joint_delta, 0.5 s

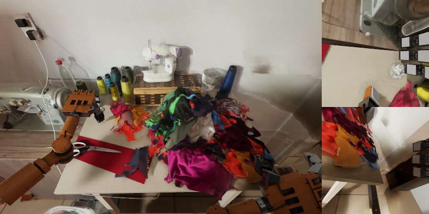R joints 93 -90 -129 -85 -109 117 122, 350 -429 101, 77 1 -64, 31 87 38, 114, tips -129 -30 147, -227 -163 111, -203 -195 108, -175 -220 96. L joints -109 -59 -52 82 -112 32 -99, 672 368 32, -10 -1 -99, 64 76 -8, 84, tips -131 50 137, -180 146 115, -151 173 126, -123 197 114. Torso joints 599. Base. Camera 83 0 679, 71 0 -70, 0 -100 -1

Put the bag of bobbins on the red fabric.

Rt500500500i500500500m501500501r500500500 L477494486429664465356499t500500500i503499507m501499500 B500500500
